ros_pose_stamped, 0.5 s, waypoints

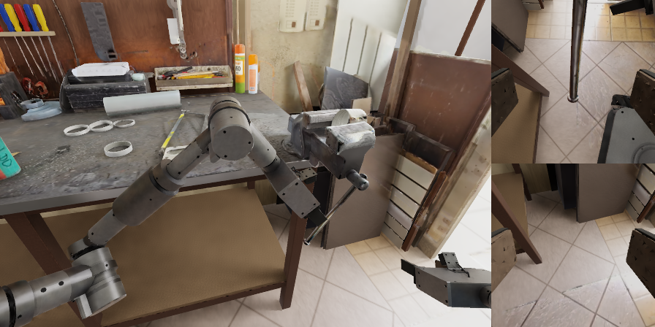R 438 -447 -185, 79 -1 -61, -2 -100 -1, 78. L 474 -147 -16, 17 -59 -79, -96 -28 0, 78. Base. Head 0 31. Camera 76 -2 342, 85 0 -52, 0 -100 0
right_pose: {position: {x: 0.4376, y: -0.4474, z: -0.1845}, orientation: {x: -0.897, y: 0.014, z: -0.442, w: 0.001}}
right_gripper: {position: 0.0778}
left_pose: {position: {x: 0.4739, y: -0.1467, z: -0.0163}, orientation: {x: 0.757, y: -0.569, z: 0.258, w: 0.194}}
left_gripper: {position: 0.0780}
base: {forward: 0.0000, left: 0.0000, turn_left: 0.000}
head: {pan: 0.000, tilt: 0.549}

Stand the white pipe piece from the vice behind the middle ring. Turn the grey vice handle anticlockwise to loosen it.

right_pose: {position: {x: 0.4843, y: -0.4992, z: -0.1359}, orientation: {x: -0.798, y: -0.229, z: -0.552, w: -0.082}}
left_pose: {position: {x: 0.4740, y: -0.1465, z: -0.0161}, orientation: {x: 0.757, y: -0.568, z: 0.258, w: 0.194}}
base: {forward: 0.0001, left: 0.0000, turn_left: 0.000}
